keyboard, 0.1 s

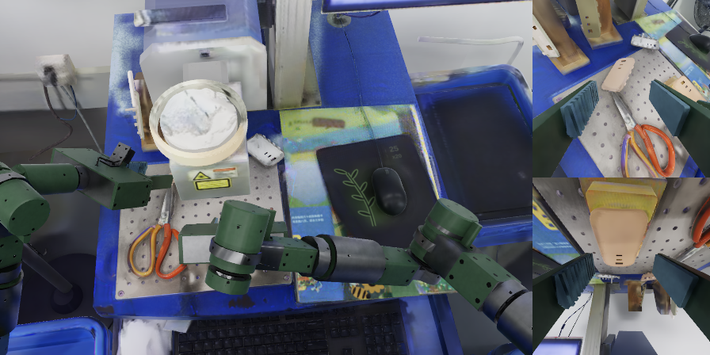R -49 768 344, -2 80 60, -100 0 -3, 67. L -200 748 432, 52 72 45, 81 -24 -54, 59. Camera 839, 0 87 49, 100 0 0

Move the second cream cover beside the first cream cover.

R> f1
